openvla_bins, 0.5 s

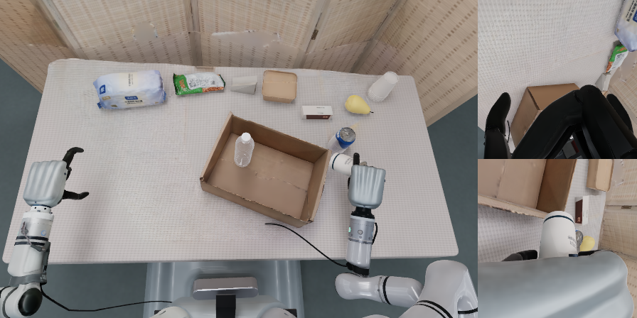R 330 30 821, -1 -35 94, 7 -94 -35, 57, tips -1 95 125, -13 139 143, -18 80 87, -32 84 75, -49 86 65. L -411 37 752, 51 -13 85, -6 -99 -12, 103, tips 26 68 140, 39 159 143, 31 82 79, 47 86 69, 60 82 57. Camera 969, 4 -33 -94

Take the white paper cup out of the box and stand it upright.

163 158 153 68 207 106 145 128 128 128 128 128 128 128 128 128 128 128 128 128 128 128 128 128 128 128 128 128 255 128 128 128 128 128 128 128 128 128 128 128 128 128 128 128
